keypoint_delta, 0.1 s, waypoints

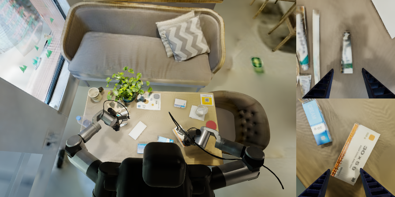R 281 1231 181, -24 96 14, 54 1 84, 59. L -243 1313 300, 17 98 5, 30 0 -95, 57. Camera 1355, 0 92 38, 100 0 0

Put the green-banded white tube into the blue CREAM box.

R500500500497499499502498507 L500505501496500507501501491
